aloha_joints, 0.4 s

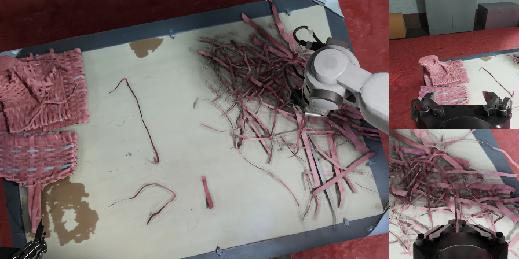R joints -9 32 -47 97 151 -20 72, 416 -281 78, 1 -1 -100, -49 -87 0, 3. L joints 120 -72 -69 -137 -28 29 29, 297 324 239, 79 -21 -57, -25 -97 2, 88. Camera 133 24 1358, 23 -5 -97, -20 -98 0
[2.096, -1.248, -1.209, -2.386, -0.484, 0.507, 0.510, 1.00, -0.152, 0.558, -0.818, 1.693, 2.639, -0.348, 1.253, 0.04]

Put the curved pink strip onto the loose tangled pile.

[2.096, -1.248, -1.209, -2.386, -0.484, 0.507, 0.510, 1.00, -0.197, 0.526, -0.836, 1.656, 2.597, -0.390, 1.168, 0.28]
